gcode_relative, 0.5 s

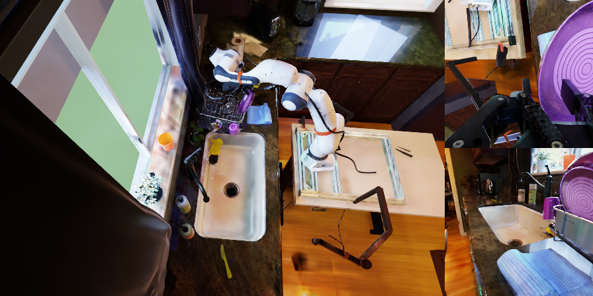R 455 -276 252, -69 12 -72, 71 -13 -70, 40. Camera 518 752 1428, 5 -46 -89, -99 -11 0

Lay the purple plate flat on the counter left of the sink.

G91 G1 X-0.9 Y-0.1 Z-1.4 A-0.1 B0.1 C0.0 S0.1
